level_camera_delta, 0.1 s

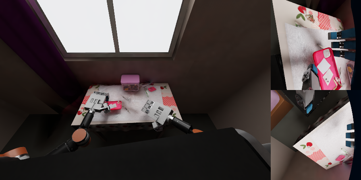R 152 632 265, 45 89 8, 24 -4 -97, 141, tips -103 -34 149, -165 -202 126, -133 -217 126, -104 -235 124. L -238 646 387, -11 99 8, -39 -12 91, 63, tips -101 51 143, -115 141 143, -85 152 141, -46 147 130. Base. Head -8 49. Camera 707, 0 75 66, 100 0 0

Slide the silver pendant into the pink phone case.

R500500500500500500501t500499500i500500500r500500500 L496501511500500500497t500500500i500500500m500501500r500500500 B500500500 E500500
